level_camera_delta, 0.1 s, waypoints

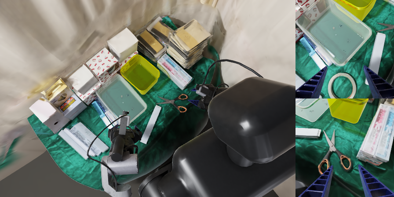R 216 1062 289, -70 67 25, 31 -3 95, 53. L -97 1003 130, 0 79 61, 100 6 -8, 76. Camera 1145, 0 97 25, 100 0 0

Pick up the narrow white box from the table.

R450510490498467495474 L570550500486521499488
